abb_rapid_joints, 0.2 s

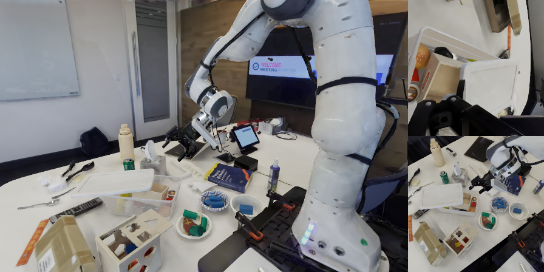R joints 0 18 1 -131 79 137 -41, 555 128 292, 24 69 -68, 32 60 73, 87. Camera -98 560 650, 68 -65 -33, -68 -73 3
MoveAbsJ [0.0,17.8,0.7,-131.1,79.3,136.8,-41.5], vmax, fine, tool0;
g_MoveTo 87.3;

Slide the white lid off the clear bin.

MoveAbsJ [0.4,28.5,1.0,-124.5,91.3,141.0,-49.4], vmax, fine, tool0;
